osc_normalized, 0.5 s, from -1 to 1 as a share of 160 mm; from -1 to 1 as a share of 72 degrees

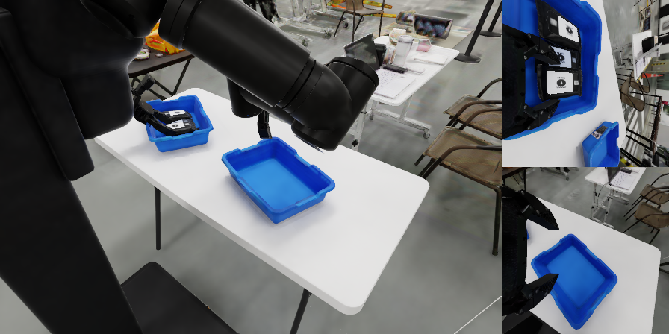R 408 -134 215, 39 6 -92, -81 -45 -38, 103. L 367 299 53, 62 -40 -68, -50 -86 6, 87. Camera -241 -591 697, 60 50 -63, 64 -77 1

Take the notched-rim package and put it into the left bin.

[0.000, 0.000, 0.000, 0.000, 0.000, 0.000, -1.00, -0.028, 0.019, 0.218, 0.001, 0.002, 0.000, -0.73]
